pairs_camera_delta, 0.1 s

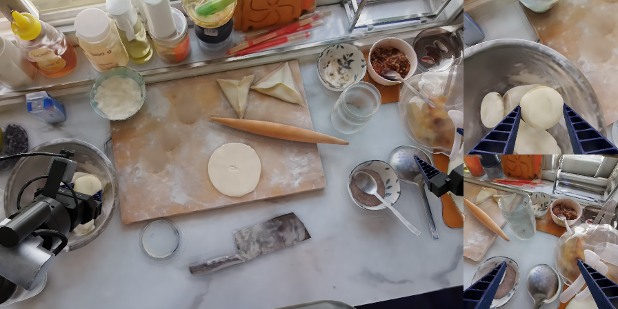R 407 -19 863, -41 -55 73, 86 -51 10, 103. L -314 74 951, 14 -33 93, 97 25 -6, 58. Camera 1013, 0 -22 -97

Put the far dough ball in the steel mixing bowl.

L: position x=-3 y=+2 z=+6 rotation rx=+0.0 ry=-0.2 rz=-0.1 grip=-1
